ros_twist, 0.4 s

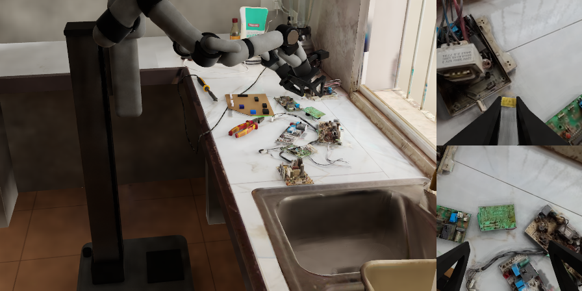R 661 -125 120, 45 21 -87, 43 -90 0, 88. L 693 84 27, 61 -28 -74, -41 -91 1, 17. Base. Camera 80 -1849 814, 13 88 -45, 99 -15 0

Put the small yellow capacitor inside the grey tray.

right_twist: {linear: {x: 0.000, y: 0.000, z: 0.000}, angular: {x: 0.00, y: 0.00, z: 0.00}}
right_gripper: {position: 0.089}
left_twist: {linear: {x: 0.013, y: 0.045, z: 0.059}, angular: {x: 0.04, y: -0.02, z: 0.58}}
left_gripper: {position: 0.004}
cmd_vel: {linear: {x: 0.000, y: 0.000}, angular: {z: 0.000}}
